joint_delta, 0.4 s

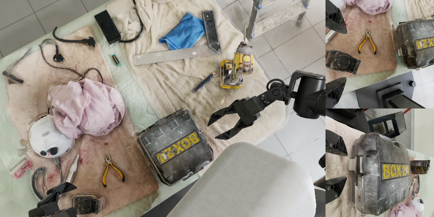R joints 11 -55 33 -86 -10 -25 47, 209 -179 42, 2 82 -58, 100 -2 1, 43. L joints 52 63 26 -130 -7 5 -67, 228 291 170, -2 -43 -90, -97 21 -8, 88. Camera 196 35 1076, 16 -10 -98, -52 -86 0

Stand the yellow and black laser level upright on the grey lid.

R500500500500500500500501 L465567489599512384468501
